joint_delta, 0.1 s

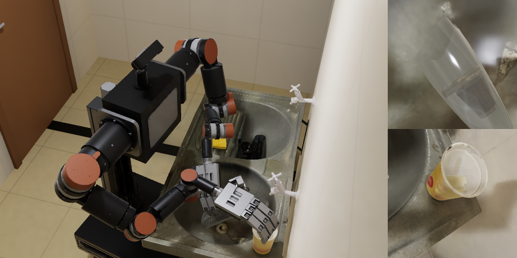R joints 150 -99 9 69 -34 -84 -80, 643 -150 202, 16 24 -96, -74 67 5, 111, tips -100 -43 147, -145 -176 140, -115 -192 138, -87 -209 136. L joints -109 -101 -40 90 -14 -53 -143, 386 21 -2, 21 57 -79, 81 -55 -18, 105, tips -102 47 144, -136 173 142, -105 186 141, -74 199 139. Torso joints 511. Base. Head 0 43. Camera 970 -1258 1720, -34 64 -69, 88 47 0

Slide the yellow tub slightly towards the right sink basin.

done
